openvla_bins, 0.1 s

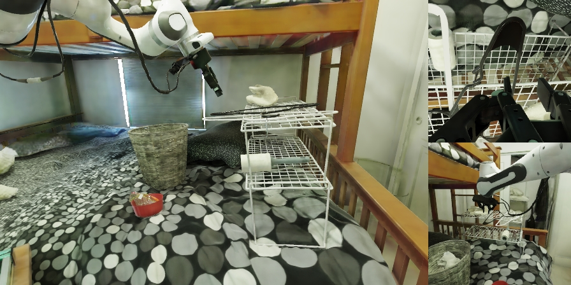R 18 -194 886, 50 78 39, 0 -45 89, 36. Camera 503, -2 -96 -29

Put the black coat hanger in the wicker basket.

127 129 130 125 129 127 102
